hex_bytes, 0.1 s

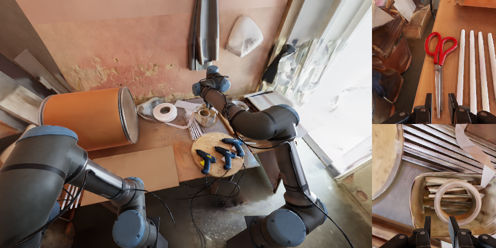R 167 743 886, 0 100 0, -59 0 81, 27. L -745 842 284, -24 75 62, 93 -1 36, 25. Camera 911, -1 72 69, 100 1 0

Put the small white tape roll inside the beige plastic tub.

done
